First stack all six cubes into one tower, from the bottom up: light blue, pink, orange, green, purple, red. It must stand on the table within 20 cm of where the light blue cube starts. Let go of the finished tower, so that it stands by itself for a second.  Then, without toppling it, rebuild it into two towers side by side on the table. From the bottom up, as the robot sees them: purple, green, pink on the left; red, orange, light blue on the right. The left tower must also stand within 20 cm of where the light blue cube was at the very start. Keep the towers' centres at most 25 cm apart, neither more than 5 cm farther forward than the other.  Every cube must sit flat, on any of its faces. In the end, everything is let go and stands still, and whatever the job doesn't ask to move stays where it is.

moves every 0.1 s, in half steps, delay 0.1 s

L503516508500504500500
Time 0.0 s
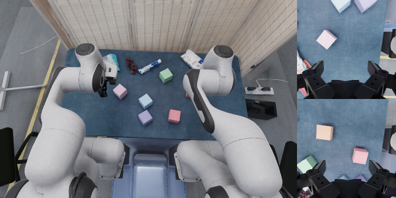C569 R566703339500600500497500400085e563620220 L442706342501600499498499400085e438619226

L505532516500508500500
L508552529500514500500
L507560535500518500500
L507562535500518500500
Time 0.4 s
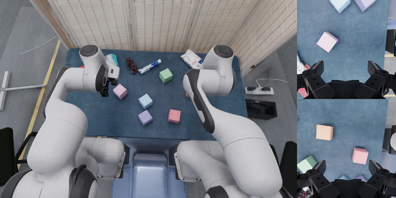C569 R566703339500600500497500400085e563620220 L444715347500600498488499401085e438616233

L505562534502516501500
L508560533503516499500
L508560533501516498500
L508560533500516500500
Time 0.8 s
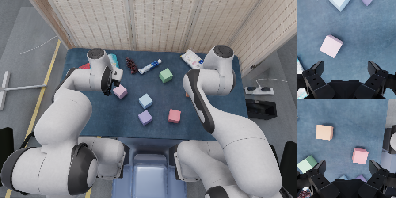C569 R566703339500600500497500400085e563620220 L445728353500600499476499403085e438613247

L507560535500518500500
L507554530500518500500
L504550527500516500500
L505542525502516501500
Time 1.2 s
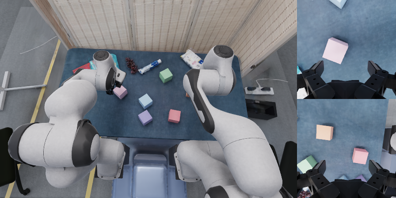C569 R566703339500600500497500400085e563620220 L447740359500600499463499407085e439612262

L504540522502518501500
L503536520501518498500
L502534519501516498500
L503530517500516500500
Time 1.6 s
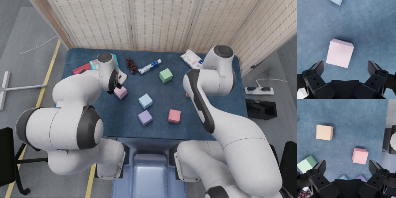C569 R566703339500600500497500400085e563620220 L448748363500600499451499413085e440612272

L504528513500516500500
L503524513500516500500
L501522512501518498500
L501514507500510500500
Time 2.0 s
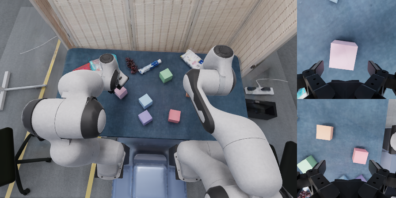C569 R566703339500600500497500400085e563620220 L448753365500600499440499420085e440613278

L502512505500508500500
L502512505502510501500
L501512507503508499500
L500514504500506500500
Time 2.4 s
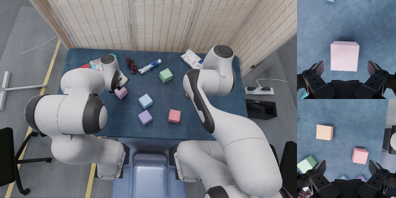C569 R566703339500600500497500400085e563620220 L449756366500600500435500424085e441614281

L500512504500506500500
L500510504
L500510504500504500500
L501510503
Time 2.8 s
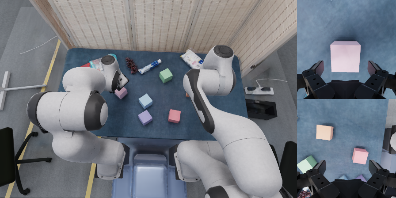C569 R566703339500600500497500400085e563620220 L449757366500600500433499426085e441615283

L501508503
L501504503
hold
hold
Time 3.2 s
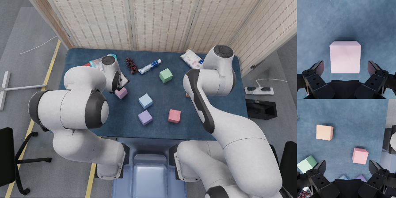C569 R566703339500600500497500400085e563620220 L449758367500600499432499426085e442616286

L501528503
L500556504
L501570503
L502558505
L501532503
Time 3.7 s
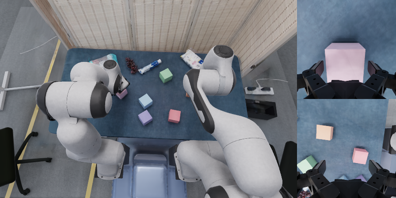C569 R566703339500600500497500400085e563620220 L449770367499600499432499426085e443619294

L499522502
L499508502501502498460
L501502503501502498460
R504516509 L500498500501500498460
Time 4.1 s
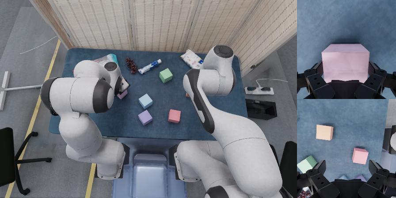C569 R566703339500600500497500400085e563620221 L449773367500600500432500427071e443621297

R507530517 L500496500500500500460
R514550530500502500500 L503482499500500500460
R519558534500504500500 L504466497500500500460
R520560535 L516448490500502500460
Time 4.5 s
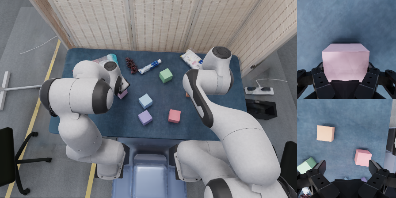C569 R568712344500600500495500400085e563617228 L449770368500600500432500427064e443619294

R519560534500502500500 L526440484500504500490
R518558536501504498500 L541446481499504502490
R518560536 L545454478499504502490
R517560533500504500500 L553466475499504502490
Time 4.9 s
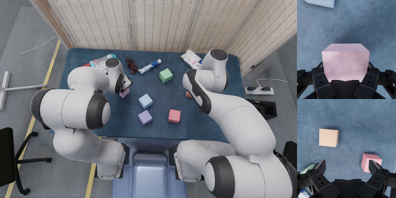C569 R571725351500600500493500400085e563613242 L457758364500600500429500429064e443615283

R517558533 L554468473500504500490
R518556536 L558472474500506500490
R516558535500502500500 L558476474
R514554530500504500500 L558484474498504499490
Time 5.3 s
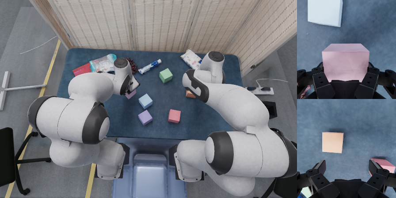C569 R574737357500600499491499400085e565612257 L469752359500600500427500432064e444613275

R515548528 L556486474
R511540526500504500500 L550488476500504500490
R511540523 L547488479
R508536520502504501500 L541490481500504500490
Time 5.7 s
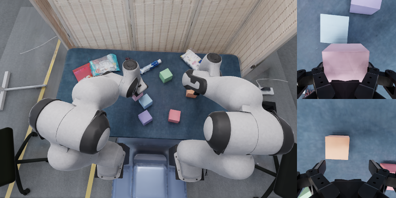C569 R577747362500600499488499401085e566612269 L481750354500600500425500434064e445612271

R506534519 L536492482500504500490
R508528515500504500500 L532494485500504500490
R508528515 L531496487500504500490
R506524514 L528498489498504499490
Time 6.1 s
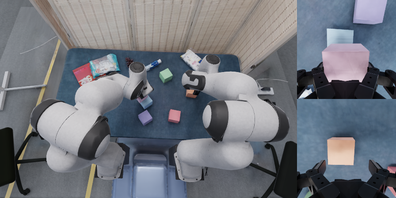C569 R578753365500600499486499401085e567614277 L488749351500600501422501437064e446612270

R505522512500502500500 L525500490497504501490
R504520509500504500500 L522502491499504502490
R504518509 L520504492500504500490
R502512505 L511504496
